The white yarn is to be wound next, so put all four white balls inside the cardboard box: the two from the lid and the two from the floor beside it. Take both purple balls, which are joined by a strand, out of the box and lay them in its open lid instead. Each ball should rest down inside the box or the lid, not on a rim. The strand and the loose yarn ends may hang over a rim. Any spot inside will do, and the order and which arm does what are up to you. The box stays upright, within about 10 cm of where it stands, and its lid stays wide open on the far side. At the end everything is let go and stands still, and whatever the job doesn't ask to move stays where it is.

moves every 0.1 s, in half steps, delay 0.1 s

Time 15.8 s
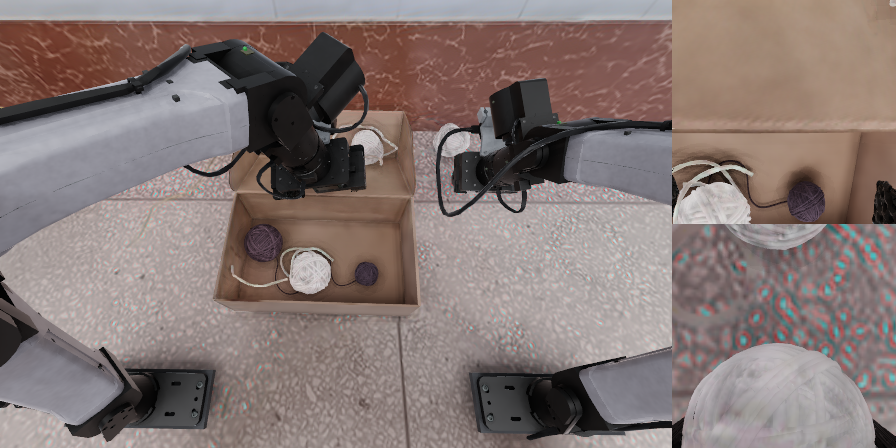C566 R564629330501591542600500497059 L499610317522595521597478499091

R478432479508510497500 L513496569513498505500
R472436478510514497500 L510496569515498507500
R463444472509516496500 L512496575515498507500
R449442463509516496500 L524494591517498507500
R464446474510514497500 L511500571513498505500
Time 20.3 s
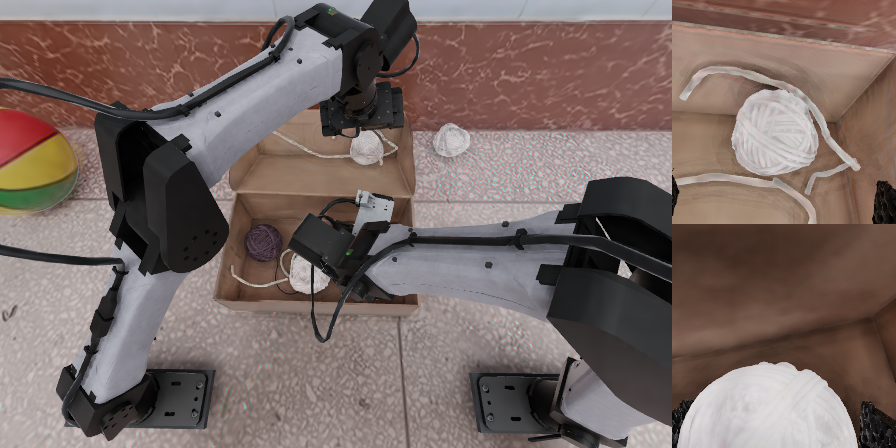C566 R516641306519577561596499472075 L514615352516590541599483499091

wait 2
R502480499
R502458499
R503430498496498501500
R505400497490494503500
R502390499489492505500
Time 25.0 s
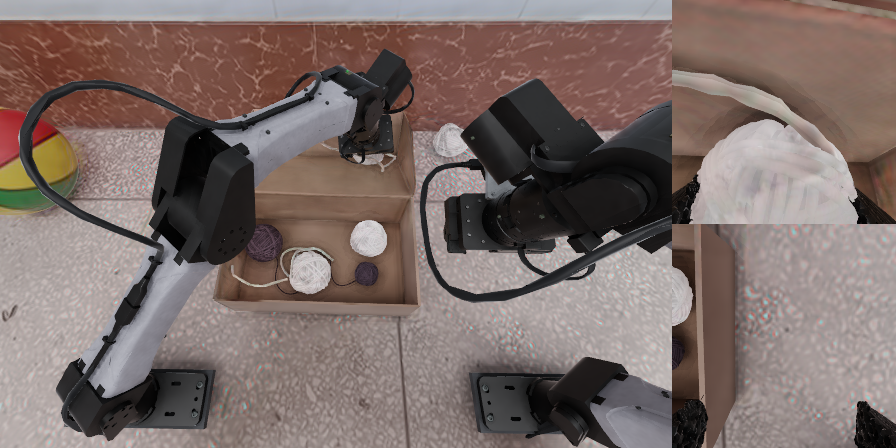C566 R549604290500597525600500498071 L518638357515590541599483499059

L499500498500500500506
L500500497
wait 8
L499476498500502500500
L499454498
L495422489501508502500
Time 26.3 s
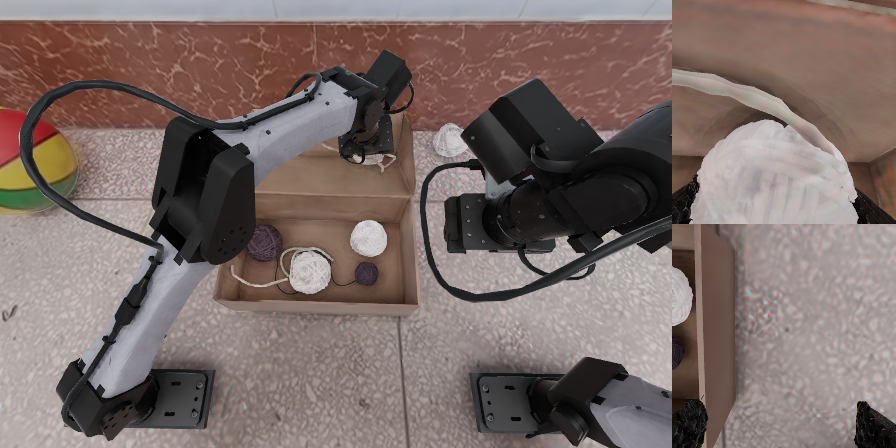C566 R549604290500597525600500498071 L518638357515590540599483499059

L493392483504514502500
L480370455507520503500
L473346431510524503500
L481362442512520499500
L491376453515520494500
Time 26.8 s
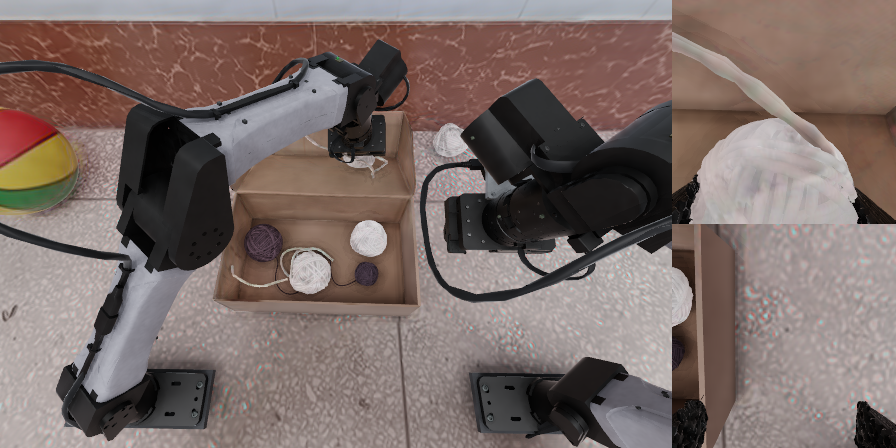C566 R549603290500597525600500498071 L511626349513592537599489493059

L494406443514522495500
L486426426510524500500
L504428450514520495500
L509414457519520492500
L505414452520520490500
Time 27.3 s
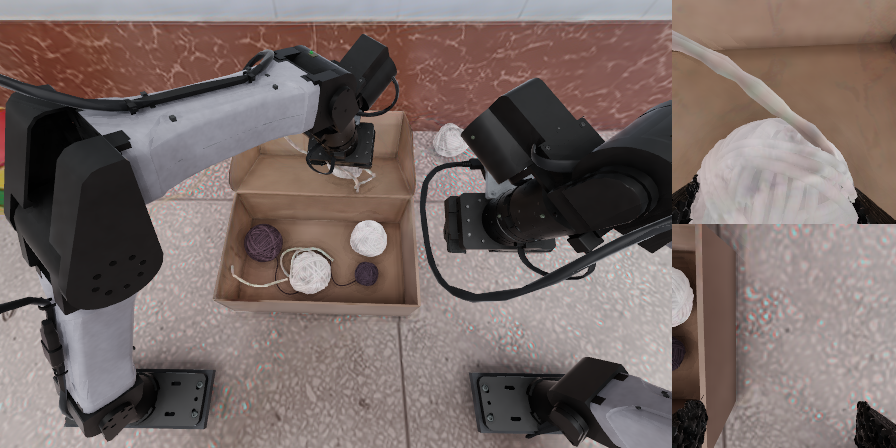C566 R549603290500597525600500498071 L505620336513592536598493483059

L492416434520522493500
L502420454519518492500
L501426457520520490500
L496438454520520490500
L485450434516522496500
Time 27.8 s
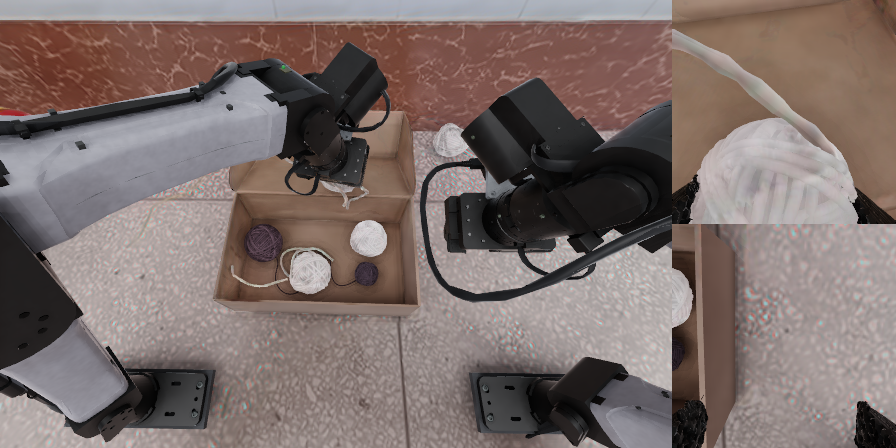C566 R549603290501597525600500498071 L500615323516592537596494473059

L489460434518522494500
L488484428516524498500
L495488452515520497500
L502500472518518494500
L511510487520518490500
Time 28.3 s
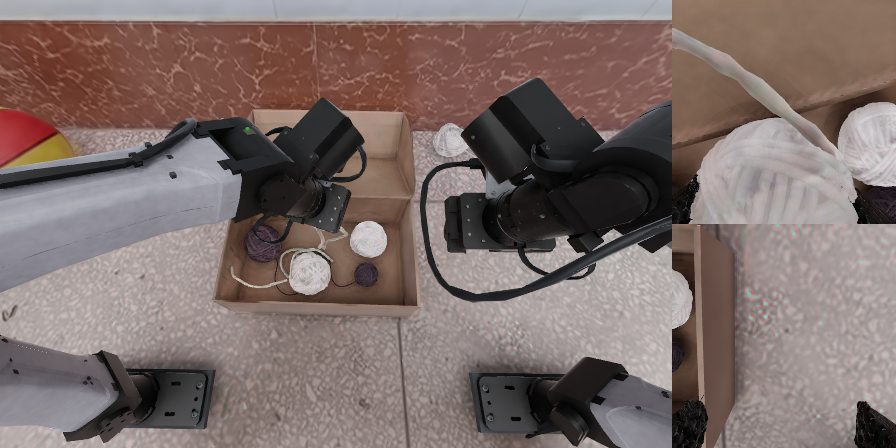C566 R549603290501597525600500498071 L494619309517592535593498462059

L515512490520518490500
L522520499520518490500
L532516514523518488500
L534516520522516489500
L532504521519514489500
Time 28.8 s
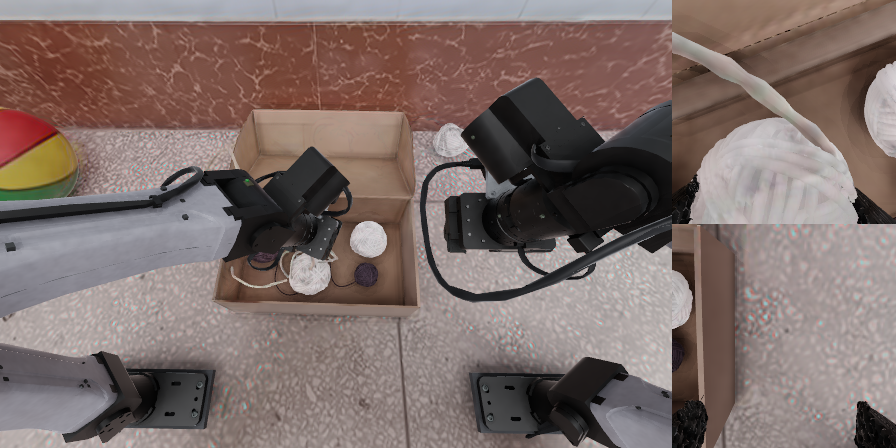C566 R549603290501597525600500498071 L491631304519591537589500455059

L532506521516512491500
L530512518514510492500
L526516516511508495500
L524514513511506495500
L525506514511506495500
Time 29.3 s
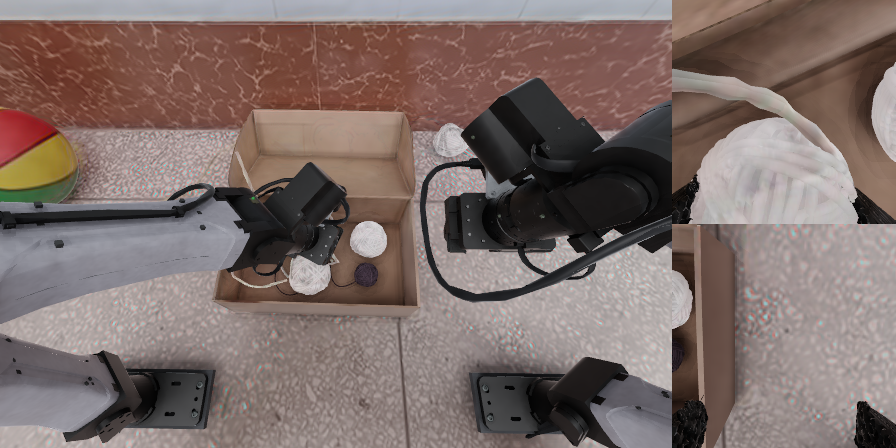C566 R549603290501597525600500498071 L492637305521590538587500451059

L525500514511506495500
L523500515511506495500
L521502512509504496500
L520504510509504496500
L520500510508504494500
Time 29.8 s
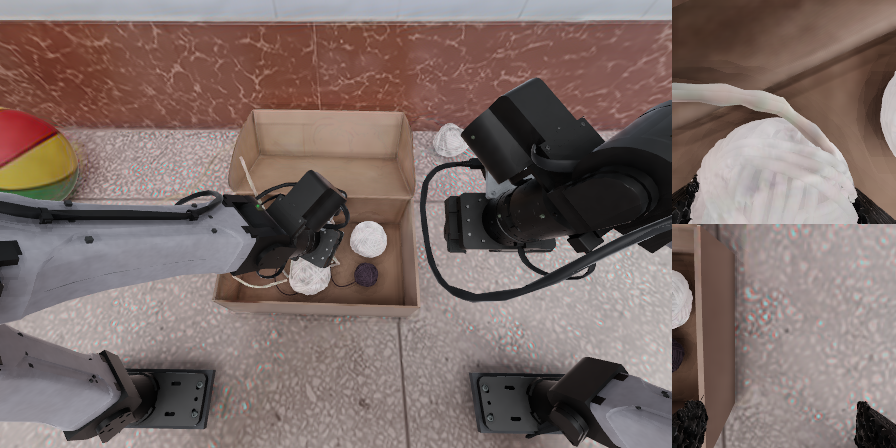C566 R549603290501597525600500498071 L493640305522589539587500451059

L520494510508504494519
L520490510508504497519
L517492510506504498511
L515492507506504498500
L516490508506504498500
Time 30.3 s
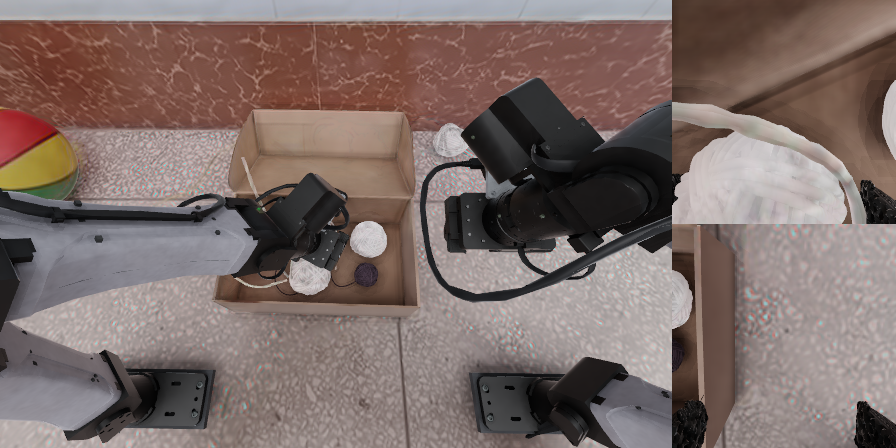C566 R549603290501597525600500498071 L493641306523589540587500451077

L516490508506504498500
L513490508
L512490506
L510490507
L509490506
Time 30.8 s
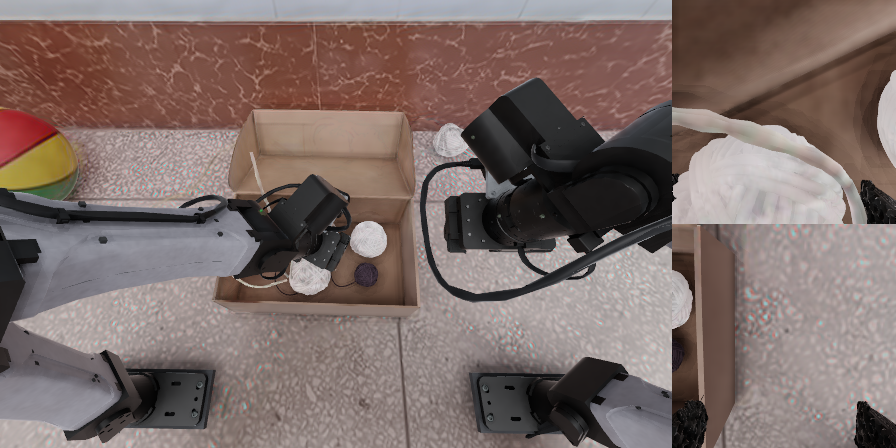C566 R549603290501597525600500498071 L494641306524588541586501449077

L507492507
L506494505
L504496502
hold
hold
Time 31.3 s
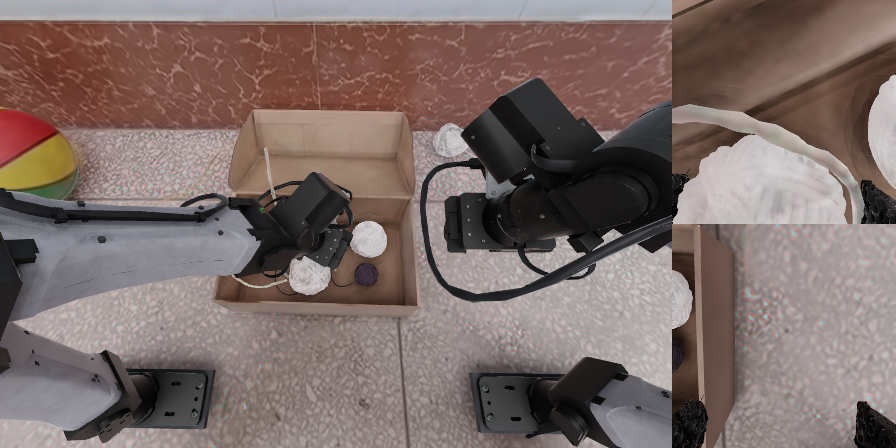C566 R549603290501597525600500498071 L495640307525587542586500449077

hold
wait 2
L494482499498506504500
L490464497496512508500
L477452492494522516500
L464444484492532523500
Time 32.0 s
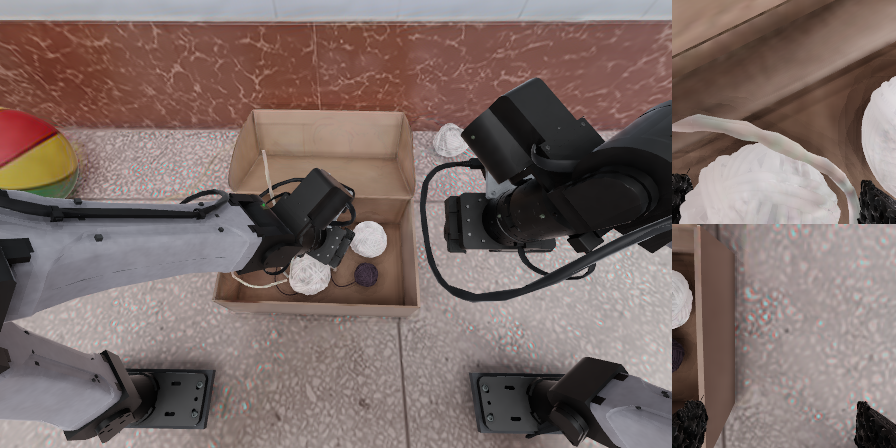C566 R549603290501597525600500498071 L496637307524588541583503445077

L452444478490538527500
L444448476488542528500
L437460471485544530506
L436466465483546532506
L437468464482546530508
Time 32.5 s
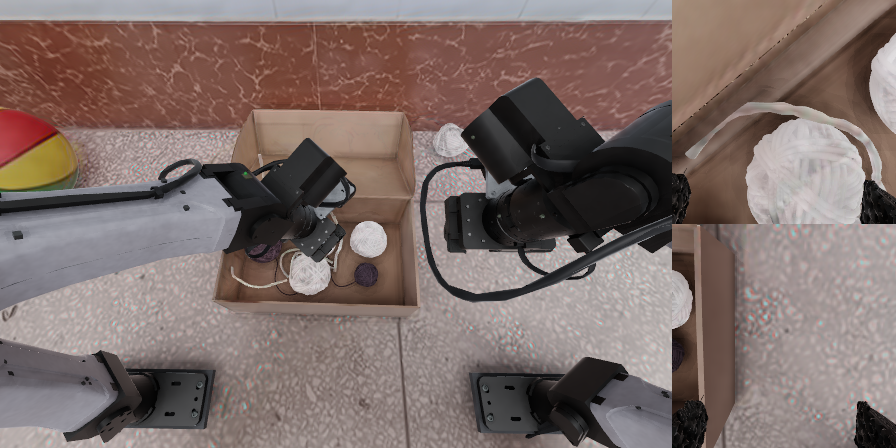C566 R549603290501597525600500498071 L489629307517592535567515428083

L440466464484546529505
R482504498 L438466465484546529507
R463508497 L437466464484546529500
R438516495 L437468464484544526500
R423526496 L437468464484540526500
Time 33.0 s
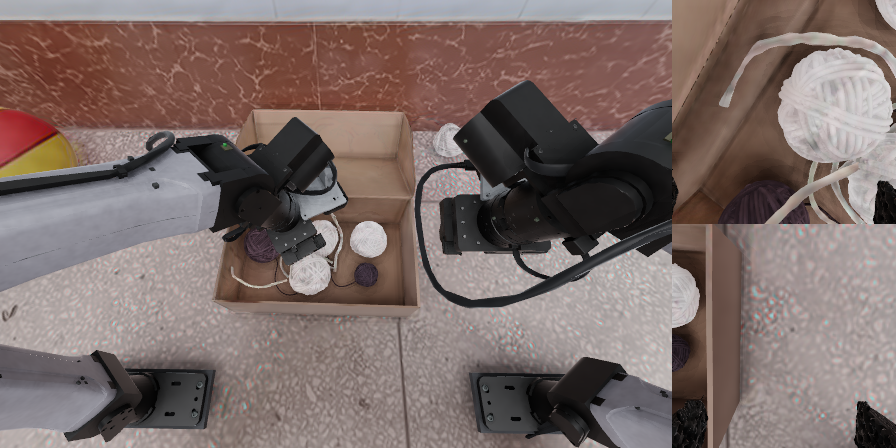C566 R545604289500597525600500501071 L481624305508596528542522412092

R431526500500506500500 L446472465485532520500
R429526504503510500500 L448472468487530519500
R423526506504510502500 L446474470487530519500
R419526507504508502500 L445472471487528519500
R422532504504508502500 L440470472488528521500
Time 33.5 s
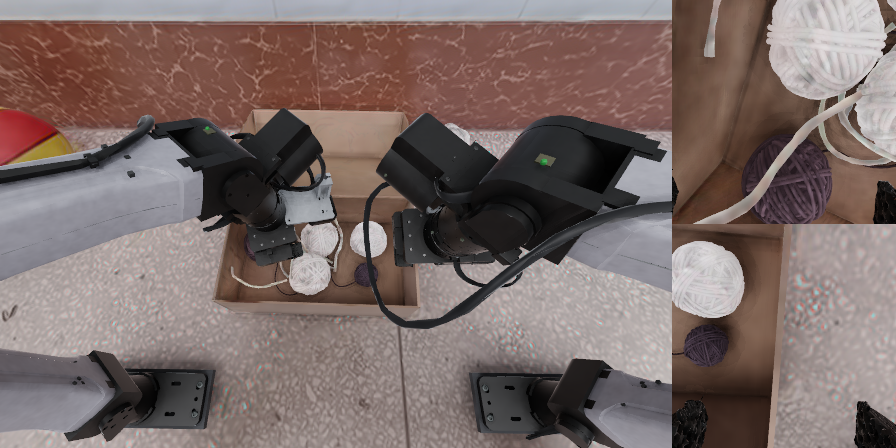C566 R530609287502597523600498502071 L475622303502598522521521405092

R430532506505510504500 L437470471490528520500
R439530504505508504500 L437472471490526520500
R457522506504508502500 L447476474492518516500
R465522506504508502500 L453480475492514516500
R469522508503506500500 L456480477492512513500
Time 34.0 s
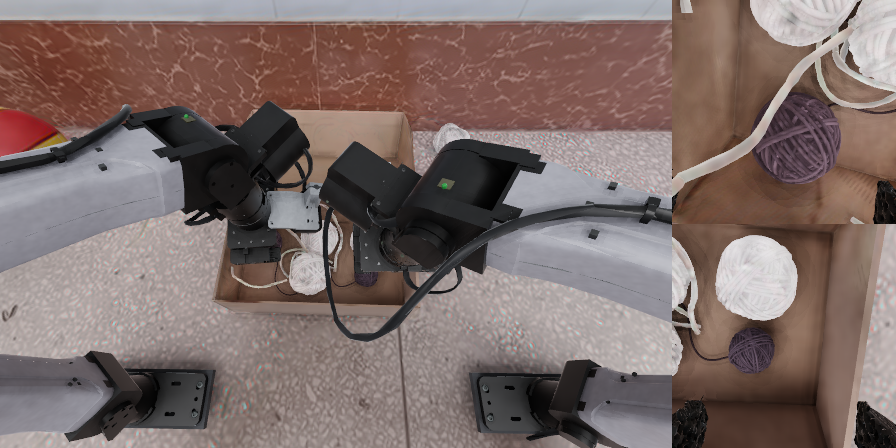C566 R520613287502597524600498500071 L470619301497598520505520402092

R469526505 L456480477493510510500
R471526504 L459478478493508510500
R477524502 L462480478494506509500
R481522504 L465482478493502507500
R484524504 L469484481495500506500
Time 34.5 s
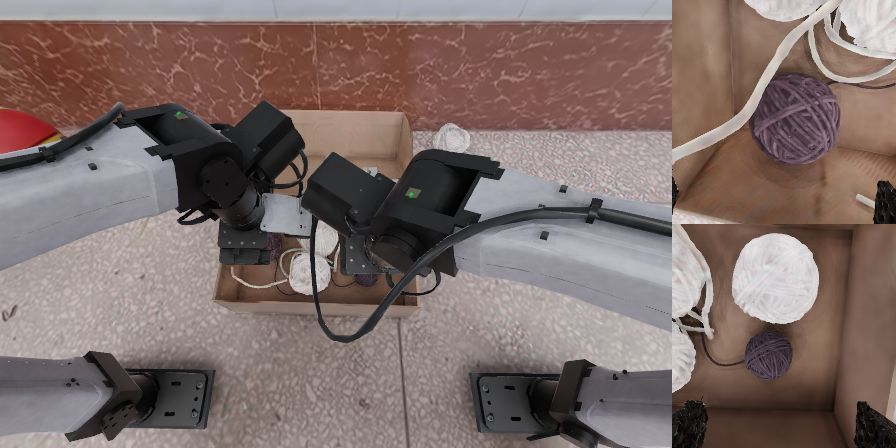C566 R516616287502597524600498499071 L467618300494598519498519402092

R485528503 L472484481493498505500
R487528502 L472484481493498505500
R491524501 L472484481493498505500
R497522500 L477486482495498503500
R499520498 L485492486
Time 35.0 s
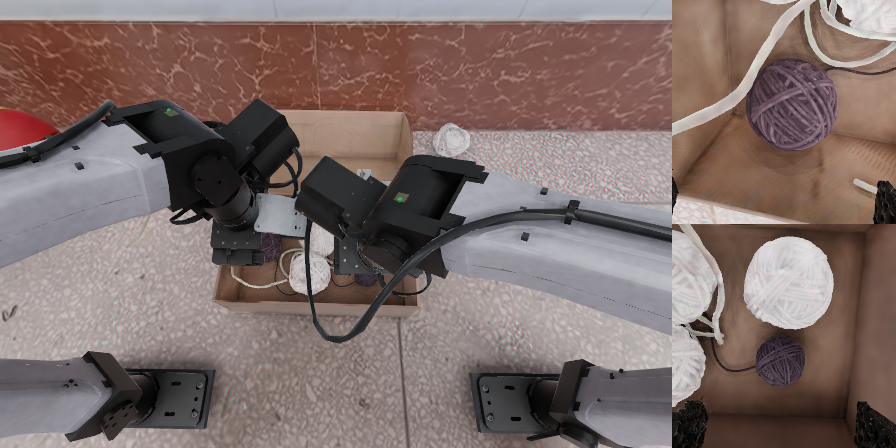C566 R514617288500597525600500499071 L465616299492598518499518402092

R500520497 L491500491
R500520497 L497504495
R503518498 L499504498
R505514497
R506510498
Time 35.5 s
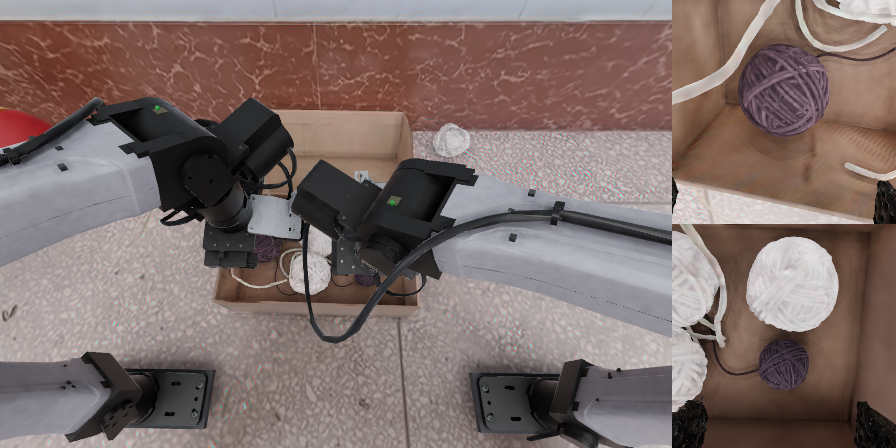C566 R514619288501597525600499498071 L463616298491598517498517401092

R503506498
R503504498
hold
hold
hold
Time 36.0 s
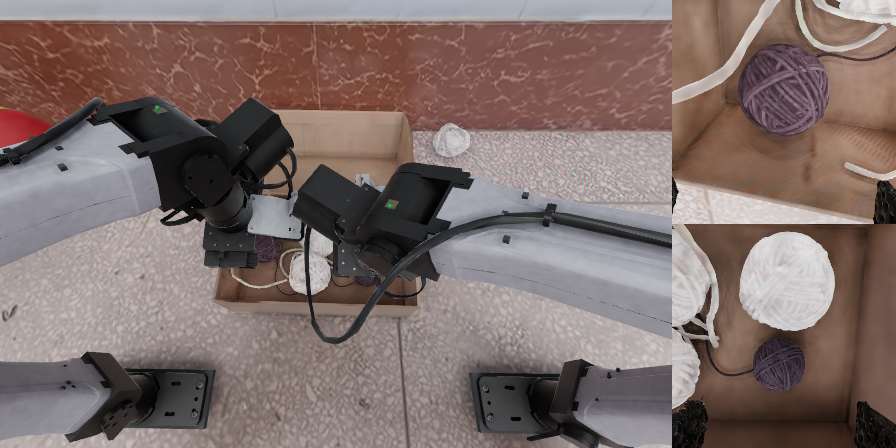C566 R514620288502597525600498498071 L463616298491598517498517401092

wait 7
R496520498 L502526503
R495542496 L505548507
R494570495 L505576511
R492580499 L506590515
R487576502 L508586519
